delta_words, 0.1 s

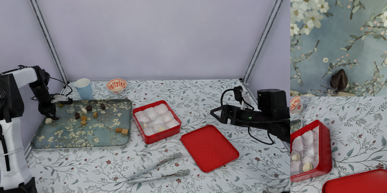R 287 507 468, -51 52 69, 84 48 26, 92. L -480 625 593, 0 100 -2, 40 -2 -91, 34. Camera 667, -2 66 75, 100 3 0

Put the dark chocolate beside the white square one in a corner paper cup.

R right 0 tipaway 0 L right 2 down 16 away 1 cw 1 close 1
